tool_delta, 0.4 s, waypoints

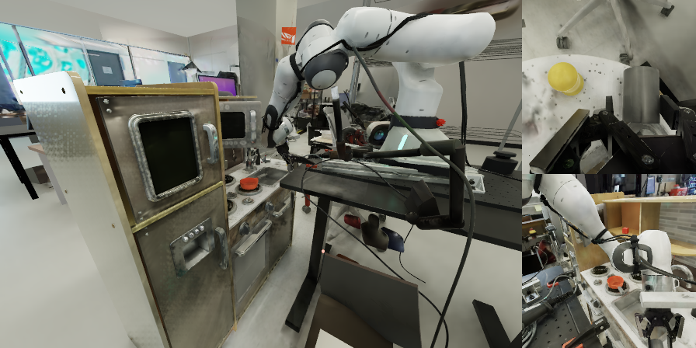R 182 392 1084, 45 87 19, 40 -1 -92, 57. Camera 428, 0 38 92, 100 0 0

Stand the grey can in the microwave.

R494505516498501503499
